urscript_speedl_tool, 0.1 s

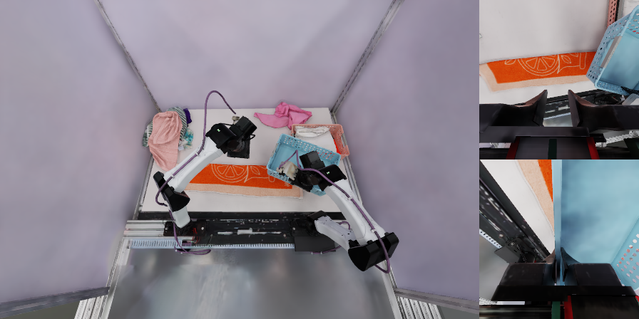R 252 823 311, -25 93 27, 42 -15 89, 4. L -15 716 412, 15 88 46, 98 -8 -16, 45. Camera 986, -2 88 48, 100 3 0

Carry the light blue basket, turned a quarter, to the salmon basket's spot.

speedl(in_tool([-0.061, 0.116, -0.013, -0.28, -0.12, 0.79]), a=5) # right
rq_move(255) # right
speedl(in_tool([-0.048, -0.173, -0.048, 0.07, 0.43, 0.16]), a=5) # left
rq_move(124) # left
